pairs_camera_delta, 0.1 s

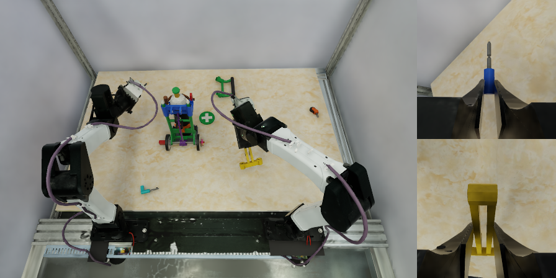R 134 3 918, -4 -9 99, 97 -25 2, 24. L -287 -179 1006, 41 -63 66, 73 66 17, 14. Camera 946, -4 -49 -87

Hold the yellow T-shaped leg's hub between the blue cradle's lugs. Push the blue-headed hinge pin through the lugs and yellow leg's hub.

R: position x=-32 y=-12 z=-5 rotation rx=+7.3 ry=+0.3 rz=+5.7 grip=-13 | L: position x=+8 y=+13 z=-11 rotation rx=+4.1 ry=+0.7 rz=+8.4 grip=-13
